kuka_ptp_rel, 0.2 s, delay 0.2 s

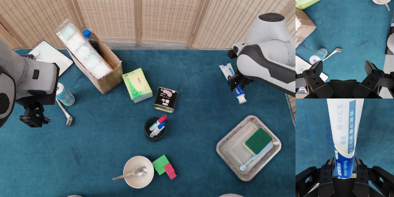R joints -67 46 61 -111 -50 108 -45, 526 -401 99, -27 -10 -96, 33 -95 1, 39. L joints 8 -41 -4 -152 -3 111 48, 331 273 329, 0 0 -100, -100 -7 0, 85. Camera 161 -7 865, 36 -1 -93, 4 -100 2

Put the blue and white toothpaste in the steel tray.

R: PTP_REL {A1 -4.91, A2 -3.10, A3 1.74, A4 -4.65, A5 3.30, A6 2.76, A7 4.97}
R: GRIP(0.0)
L: GRIP(85.0)
